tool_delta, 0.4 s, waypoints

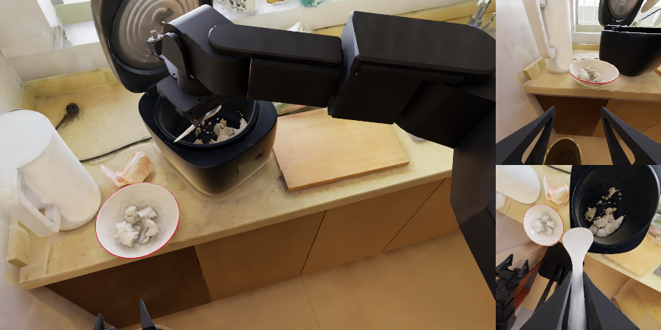R -82 448 398, -10 99 9, 72 1 70, 16. L -227 683 138, -33 24 91, 94 0 34, 70. Camera 773, 0 83 56, 100 0 0

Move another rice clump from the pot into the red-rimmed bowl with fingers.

R529539533506490529484 L500500500500500500501
